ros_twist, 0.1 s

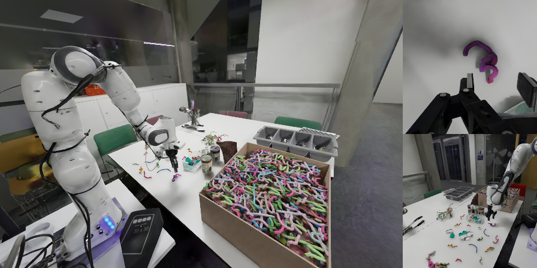R 411 -4 77, 0 0 -100, 39 92 0, 54. Camera 6 -647 641, 66 63 -41, 66 -74 -7

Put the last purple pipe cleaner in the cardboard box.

twist: {linear: {x: -0.002, y: 0.003, z: -0.114}, angular: {x: 0.00, y: 0.00, z: 0.00}}
gripper: {position: 0.054}
